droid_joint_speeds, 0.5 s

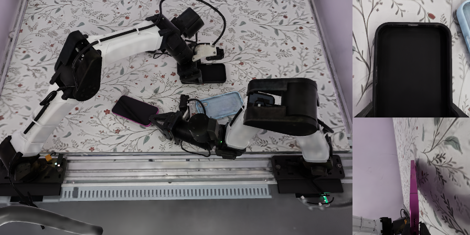R joints 77 123 36 71 15 95, 145 46 43, 46 85 -25, -12 -22 -97, 8. L joints -51 149 130 -48 21 33, 320 -98 28, -4 -51 -86, -100 0 5, 75. Camera -196 -1 798, 42 -2 -91, -2 -100 2

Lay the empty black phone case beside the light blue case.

[0.00, 0.00, 0.00, 0.02, 0.00, 0.00, 1.00, 0.00, -0.01, -0.01, 0.00, -0.02, -0.01, 0.37]
